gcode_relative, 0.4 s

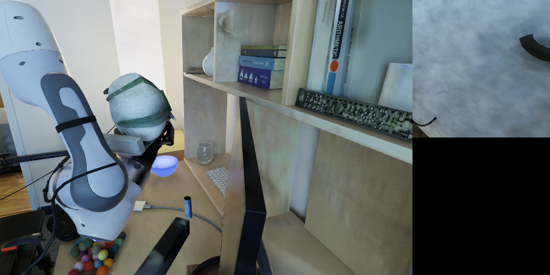R 581 25 427, 59 59 56, 69 -72 4, 40. Camera 411 -650 611, 39 85 -35, 91 -42 0

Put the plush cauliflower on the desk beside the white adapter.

G91 G1 X-7.9 Y-1.7 Z-17.7 A0.6 B-0.5 C0.3 S40.0
